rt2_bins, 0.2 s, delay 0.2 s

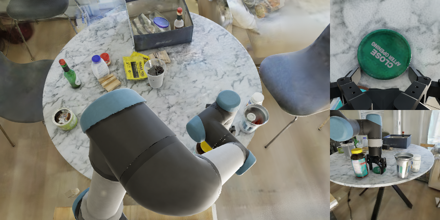R 399 -320 10, -10 0 -99, 0 -100 0, 85. Camera 60 -114 943, 46 0 -89, -1 -100 0

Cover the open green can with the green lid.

0 128 128 128 128 127 128 1
